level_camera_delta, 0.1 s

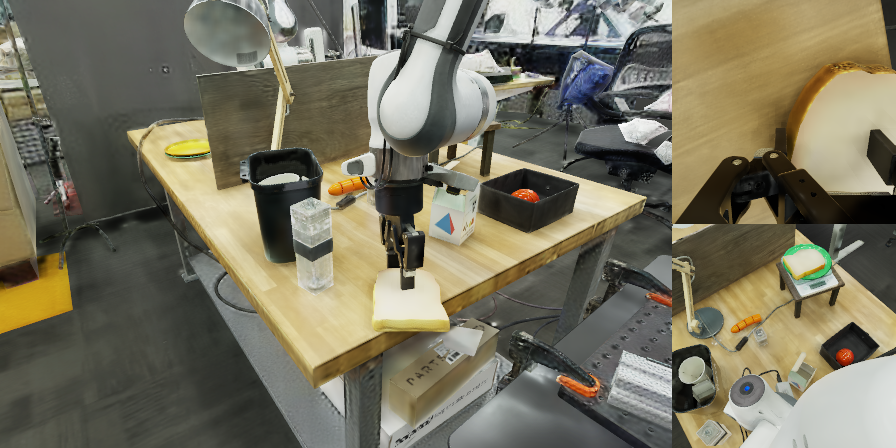R 93 399 566, 3 98 -18, 21 -19 -96, 62. Camera 420, -2 46 89, 100 4 0

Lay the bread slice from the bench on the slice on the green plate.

R496503494500502499501
